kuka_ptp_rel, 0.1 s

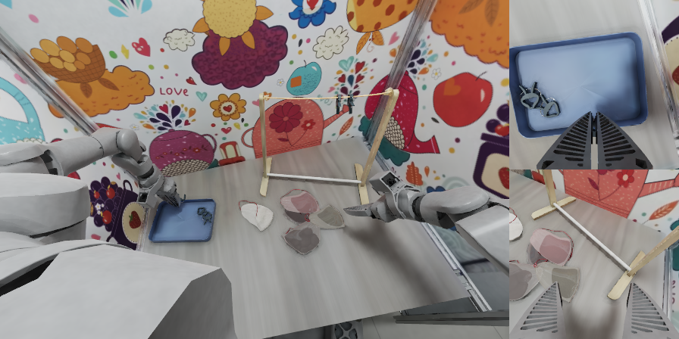R joints -66 -38 -15 -130 0 -62 27, 441 -151 142, 47 31 -83, 70 -70 14, 119. L joints 13 74 68 -66 102 -58 9, 353 570 63, 0 0 -100, -7 100 0, 6. Base. Head 15 54. Camera 52 41 819, 55 24 -80, 22 -97 -14

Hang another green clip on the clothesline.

L: PTP_REL {A1 -0.20, A2 -0.02, A3 0.30, A4 0.00, A5 -0.34, A6 -0.01, A7 0.00}
L: GRIP(0.0)
